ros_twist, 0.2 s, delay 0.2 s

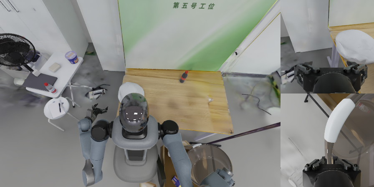R -268 -709 158, -7 -60 -80, 70 54 -47, 17. L 305 328 143, 79 -23 -57, -26 -96 2, 103. Camera -176 -24 1310, 47 0 -88, 3 -100 2

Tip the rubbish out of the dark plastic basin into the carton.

right_twist: {linear: {x: 0.192, y: -0.010, z: 0.088}, angular: {x: 0.62, y: -0.69, z: 0.27}}
right_gripper: {position: 0.000}
left_twist: {linear: {x: 0.000, y: 0.000, z: 0.000}, angular: {x: 0.00, y: 0.00, z: 0.00}}
left_gripper: {position: 0.103}
